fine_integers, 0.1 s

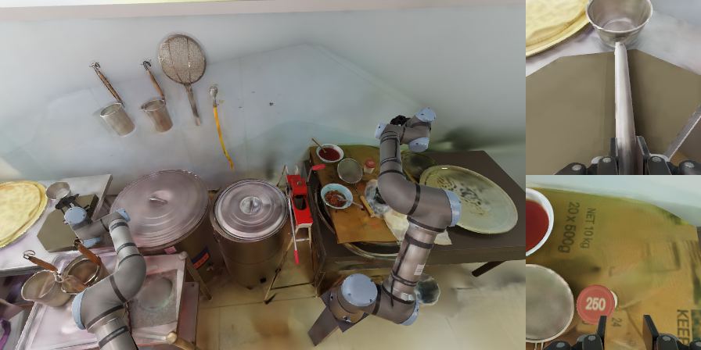R 507 -963 285, 36 -9 -93, -27 -96 -1, 35. L 1004 708 73, 67 30 -68, 41 -91 0, 19. Camera -105 140 1198, 60 -30 -74, -45 -89 0
50668,-96319,28506,30127,-4182,5786,3517,100373,70780,7262,-26704,-5710,-11693,1946

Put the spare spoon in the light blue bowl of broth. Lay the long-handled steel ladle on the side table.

39292,-103155,29338,29316,-6870,5476,4397,100380,70679,7078,-26723,-5695,-11605,3991
